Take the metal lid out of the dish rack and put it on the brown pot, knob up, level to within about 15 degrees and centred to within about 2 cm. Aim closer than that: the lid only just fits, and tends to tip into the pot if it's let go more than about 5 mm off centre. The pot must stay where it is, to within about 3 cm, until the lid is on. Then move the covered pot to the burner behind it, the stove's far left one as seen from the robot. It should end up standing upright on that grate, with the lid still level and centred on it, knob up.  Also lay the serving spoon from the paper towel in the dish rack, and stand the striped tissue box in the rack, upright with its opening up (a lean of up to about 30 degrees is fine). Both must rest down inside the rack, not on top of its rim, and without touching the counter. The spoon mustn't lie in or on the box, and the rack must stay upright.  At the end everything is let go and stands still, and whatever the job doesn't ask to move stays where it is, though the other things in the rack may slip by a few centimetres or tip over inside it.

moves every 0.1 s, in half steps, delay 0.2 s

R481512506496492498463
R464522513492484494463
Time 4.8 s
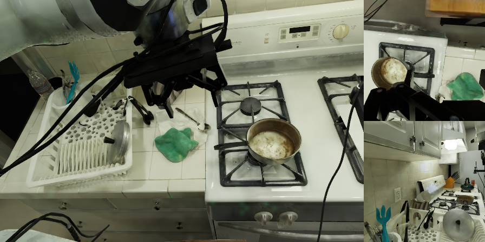C551 R495598333517597486402517493089e435527233

R429544525486466488466
R404560535481454484477
R387574542477444479487
R382580544476438477500
R381584546476436477500
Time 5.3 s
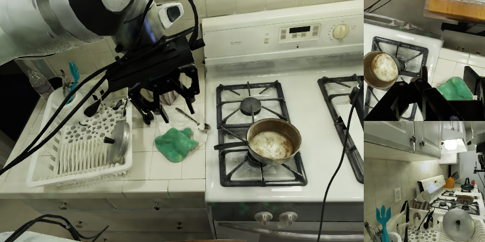C551 R481604337525595481405520474052e435526235

R383584547476436477500
R385582547476436477500
R386582550474436476500
R384582554473436478500
R382582557473436478500
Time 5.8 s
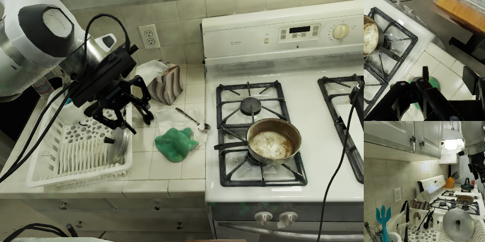C551 R457620345546587481426524437052e436523245

R381582559473436478500
R378580564473436478500
R374578569472436479500
R370580572472438479500
R369580573472438479500
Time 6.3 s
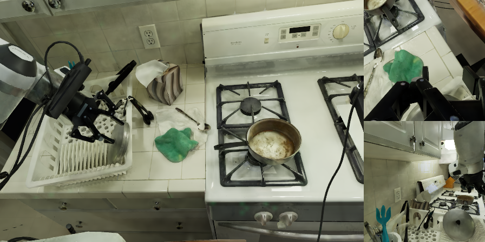C551 R434635352564576489461520410052e431522265

R369582571470438479500
R369582569469438478500
R369580566470440476500
R407554552476458481500
R445530538484476487500
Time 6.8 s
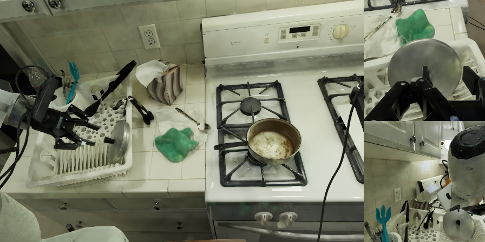C551 R410650362573568506502507400052e423527288

R480506526491490491500
R498488521496496494500
R501482516498496495500
R503482513
R503488508
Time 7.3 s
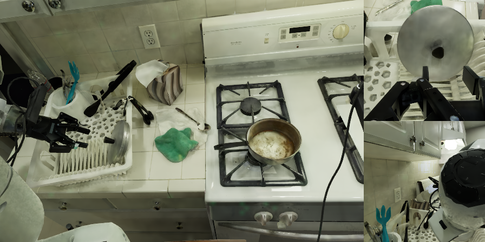C551 R403655366575565509511500401052e418532299

R503494504
R502498501
hold
hold
hold
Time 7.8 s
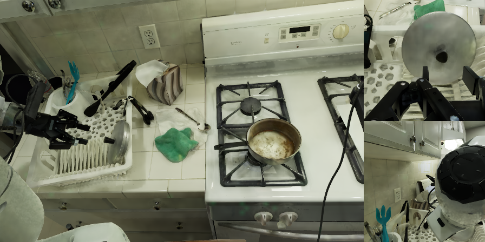C551 R403654367576564510513500401052e418532299

R522516500500498500493
R547532501502496501493
R567546500501496503495
R576558500
R568558498501498507500
R555552498501498507500
R538542496504500506500
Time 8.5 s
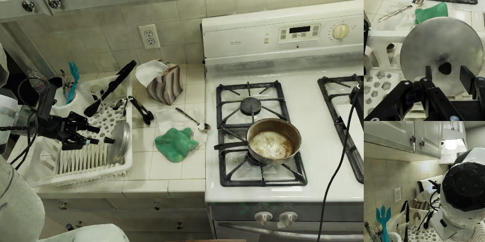C551 R413659368577563511515498401044e420532300

R524534496504500506500
R513526496504500506500
R507522495505502507500
R503520495505502507500
R503518495505502507500
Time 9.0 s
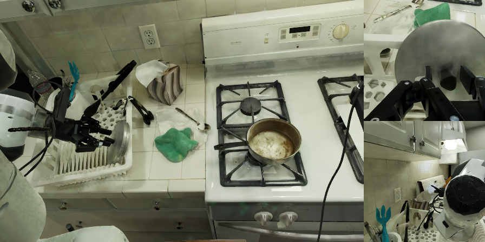C551 R418663369577562511516497401044e421533302

R503518495505502507460
R503518495505502507460
R503514495504502506460
R502508496503502504469
R501502498503502504478
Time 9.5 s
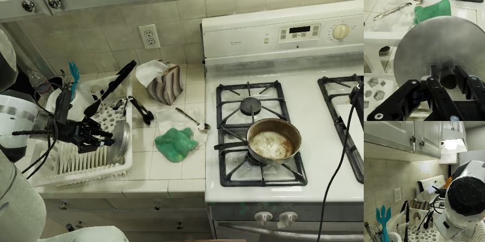C551 R418665368576564511516499401022e421533302

R501502498501502503478
R501502498501500503478
hold
hold
hold
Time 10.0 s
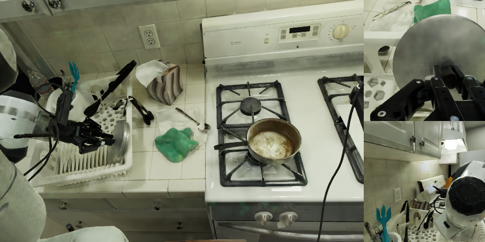C551 R418665368576564512516500401022e421533301

hold
R488470496
R477440493
R468408493499502502490
R463382488498502504490
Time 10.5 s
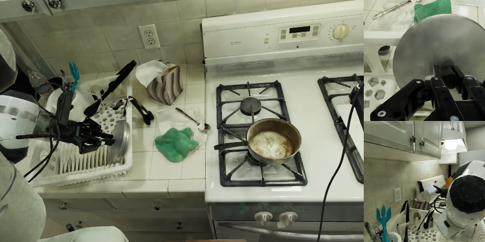C551 R418664368575565512516501401022e422531299

R487376489495506524490
R515380487492510543490
R550402489491512567490
R578424492492514583490
R591440492493514590490
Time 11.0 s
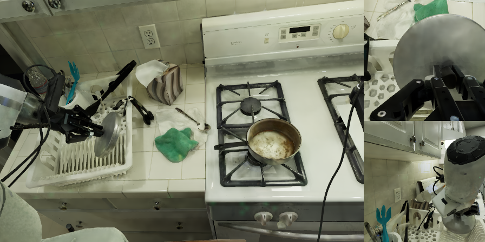C551 R415649369561579507509503400022e427526285

R592450490496514592490
R604464489500526580490
R615474493503538571490
R629492497504552547490
R637504504504560529490
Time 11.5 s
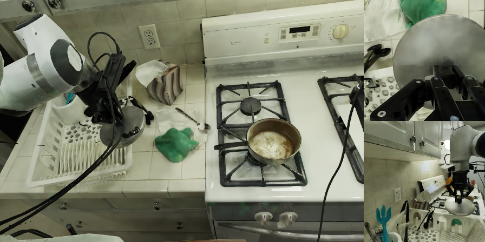C551 R438642369512599500486502401022e437521266

R638512506502566514490
R638516511500570509490
R640520516499574506490
R645520523497576505490
R650520530497574505490
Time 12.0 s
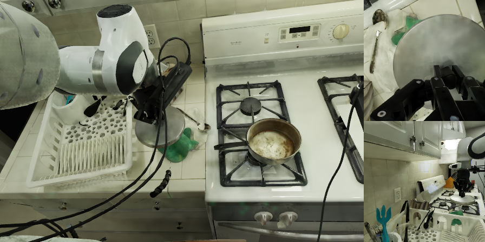C551 R469644367502600502444503417022e442522266

R653522534497572505490
R651524538497568505490
R647526538496562504490
R639526540496556504490
R633526542496552504490
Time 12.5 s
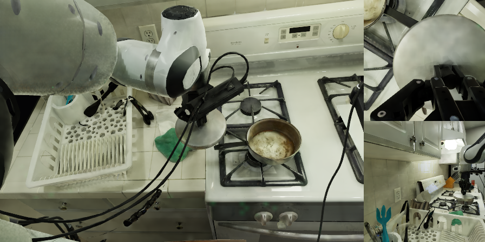C551 R499648366502600502412503452022e447523277

R631528543497548505490
R631528543497546505490
R631530541497544505490
R631532541497542505490
R587524541496528507490
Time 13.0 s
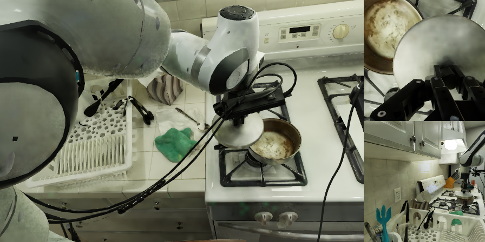C551 R526653367503600502401503485022e455528290

R545516540496514507490
R505506538496504509490
R484498537496498509490
R477494533497498510490
R476494530497496510490
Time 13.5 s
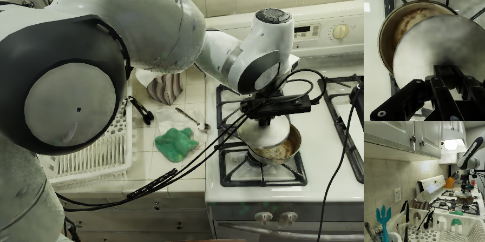C551 R540657369505600501400505499022e460533299

R479496525497496510490
R486500515496496507490
R493504505497498505490
R499504497
R500504496
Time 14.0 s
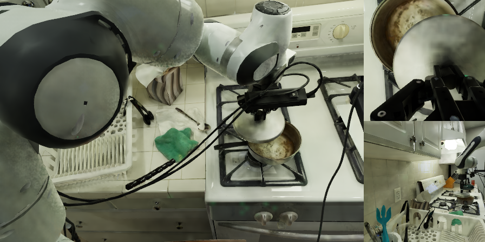C551 R537656373501600500400501498022e460534300

R501500494
R501498494
R503496495
R502496496
R500496496
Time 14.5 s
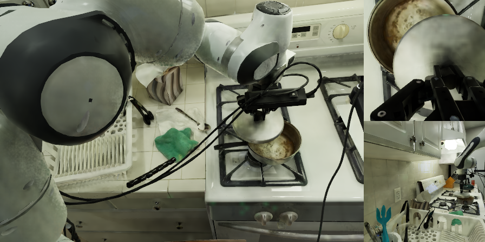C551 R537656373500600500400500498022e461535301

R499496497
R498496499
R496496498
R496496498
R496496498
R496498498
hold
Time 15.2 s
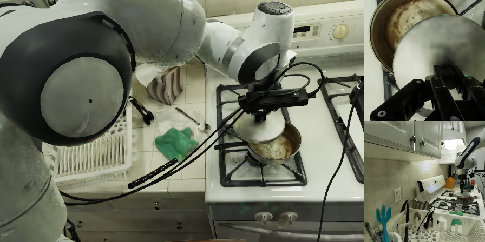C551 R537656373500600500400500497022e461535301

R496502498
R496502498
R496502498
R514508485
R531514473498500499490
R547518463
R561522459497500496490
R557530466
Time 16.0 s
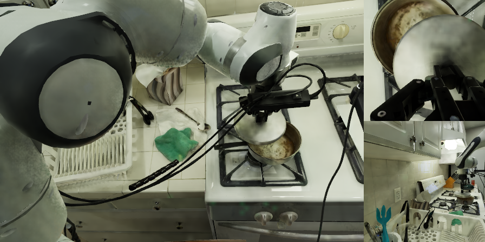C551 R540656370500600500400500497022e462535301

R551538474
R538544490
R530546502
R526542511
R521538515
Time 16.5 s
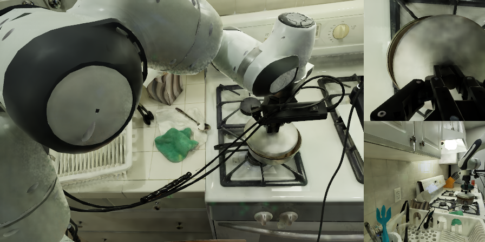C551 R545660363499600498400499498022e464536301

R521528517
R521520517
R520518514
R520518514
R520518514
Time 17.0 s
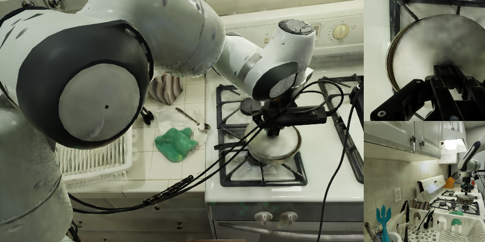C551 R546663363499600498400499498022e465537303

R519518512
R513516509
R512512504
R507508499
R504504496
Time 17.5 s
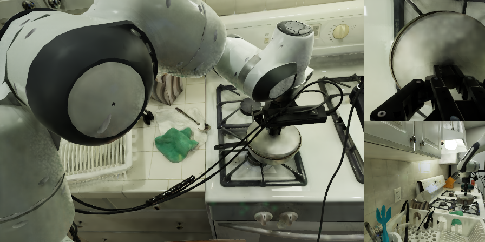C551 R548665365501600499400501497022e466538304

R501500494
R498502495
R498502495
R498502495
R497500496497500501527
R497500496497500501527
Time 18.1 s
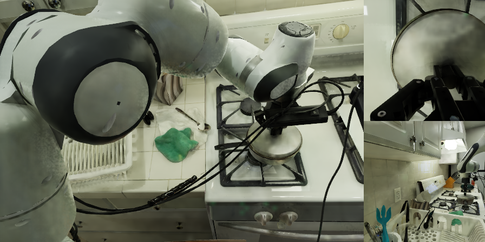C551 R548665365501600499400501497022e466539304

R497500496497500501527
R496496498498500499518
R496490503500498500508
R497486505
R497486505
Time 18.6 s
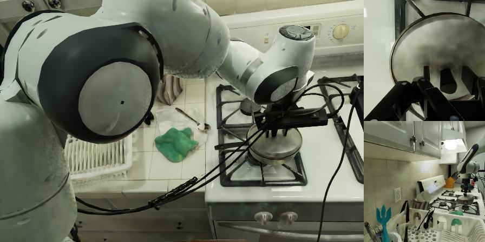C551 R548667364501600498400501498049e467540305

R496488503
R494490499
R492492498
R493496496
R492498494
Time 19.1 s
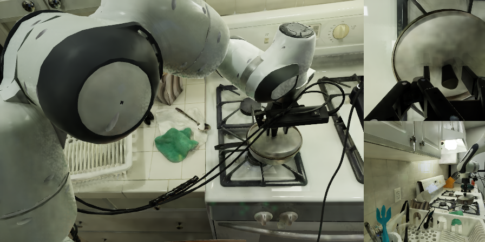C551 R549665365502600499400501497049e467539305

R495476493504516502500
R495452493510532503500
R479448492519556503495
R463456488526574506495
R440480486532588507500
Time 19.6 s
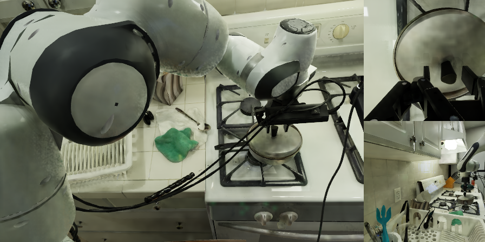C551 R549661365502600501400502506048e465537302

R429502485536594504500
R424518482537598503500
R421524479537600503500
R422522477536602504500
R423518475538602505500
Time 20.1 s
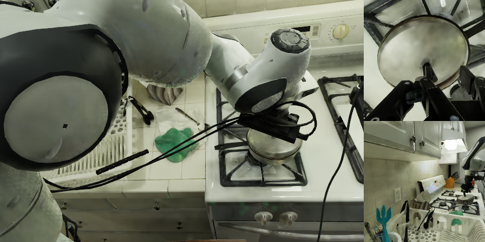C551 R539660364503598520417492556044e460531294

R426516474537602503500
R429514471537602503500
R444510474530590502500
R456508471523574503500
R474504471518560500500
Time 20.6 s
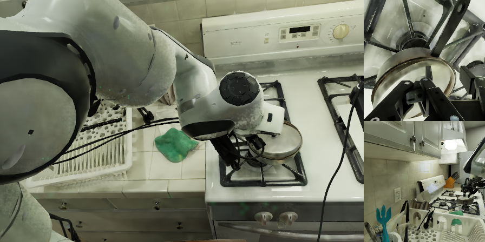C551 R525664363516592536463472588044e454528290

R483504471514550498500
R492504476510538498500
R505502485505526498500
R513500491502516496500
R516502490497512496500
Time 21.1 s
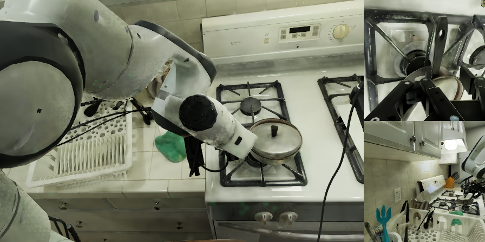C551 R517665360525588540489461592044e451527291

R517504488496510496500
R515506487495508497500
R515506487495508497500
R512508490495506497500
R510508494496506498500
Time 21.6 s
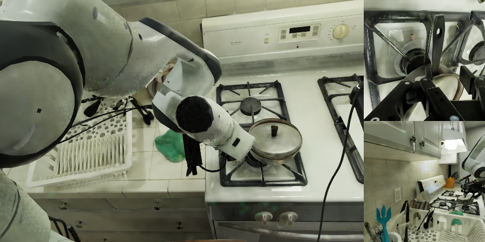C551 R518664360527588540491461592044e451528291

R505508498
R503506499
hold
hold
hold
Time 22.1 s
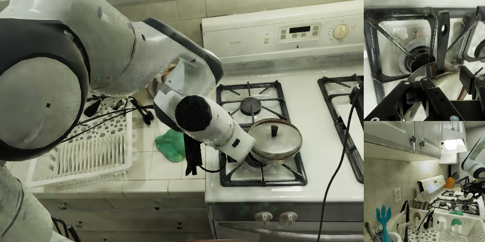C551 R519666359528588537494463593044e452528292

R500496500
hold
hold
hold
hold
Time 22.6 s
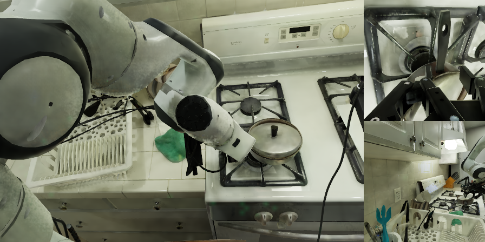C551 R520665359528588537493463593044e452528293

hold
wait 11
R508496493497500501500
R515490492495500502500
R511486496494500504500
R489488504492502507500
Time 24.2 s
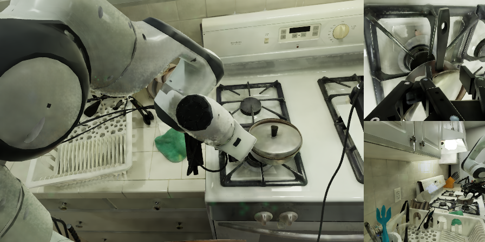C551 R522664359529588537492464593044e452528292

R487484512494502508500
R486484511494502508500
R478488500487502512500
R476486504483502516500
R481484493476504517500
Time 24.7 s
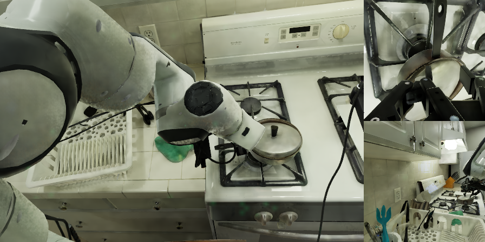C551 R525660361529590533491468594044e451526287

R492466494465504521500e504488446
R515460496453506521505e500496482
R543452504447506521505
R572460518445506517500
R586480530444504514500
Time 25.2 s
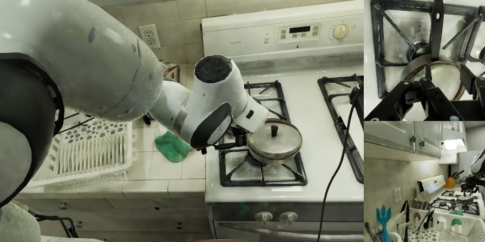C551 R524656361517597518492484598049e452526284

R597506535440502513500
R604526538438500512500
R609536541436498513500
R610540544437498513500
R584536538451498509500
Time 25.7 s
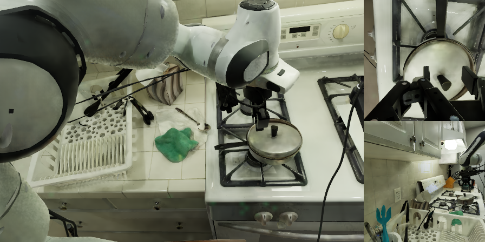C551 R537650364505599489494511599049e453532299

R557532529467498504500
R531526518479500501500
R513514509487500500500
R504504504490502502500
R504502502493502501500
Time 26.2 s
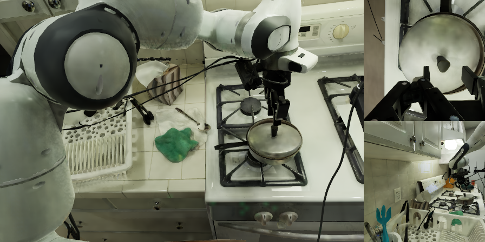C551 R547655369502596472492528596049e459546317

R504504502493502501500
R504508500
R503508499
R500506500
hold
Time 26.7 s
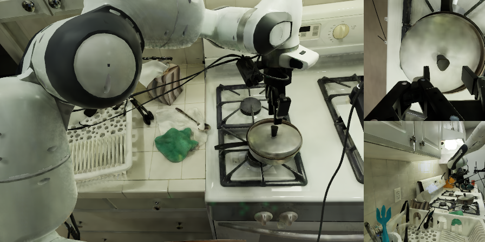C551 R548655369501595468492532594049e460548319

hold
R498496499
R498496499
R496496498
R496496498
R496498498
R496498498
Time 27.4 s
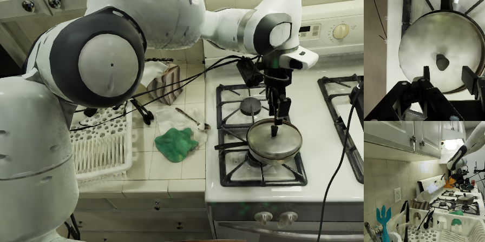C551 R548655369501595468492532594049e460549320

R496498498
R496498498
R496498498
R496498498
R496500498
R496500498
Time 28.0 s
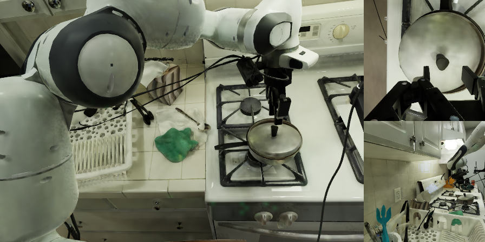C551 R548655369501595468492532594049e460549320

R496502498
R497502496
R497520492501498498491
R496538487499498497491
R498552486500498496494
R502558487501498494500
R507554490502498492500
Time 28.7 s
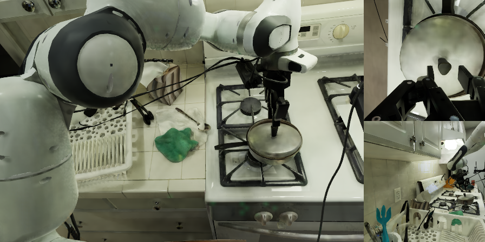C551 R546658367500595467492533594040e460549320

R511548492502498492500
R513538496502498492500
R516530499501498494500
R516524504501498494500
R517518506501498494500
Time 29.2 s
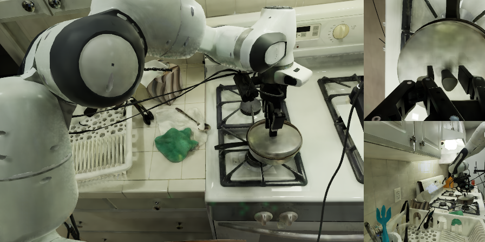C551 R545665365500595467492532594040e459549320

R518516509501498494500
R519514507501498494500
R519514507503498495460
R517512506501498494460
R512510504502498496463
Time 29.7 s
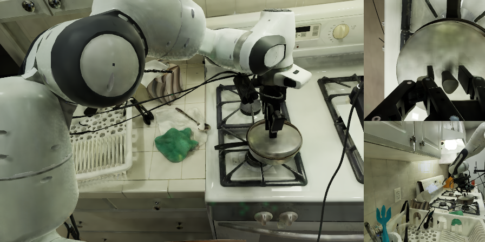C551 R546666365501595468492532594037e459549320

R508504502501500498474
R506502501501500498478
R506502501501500498478
R504504500501500498478
R504504500
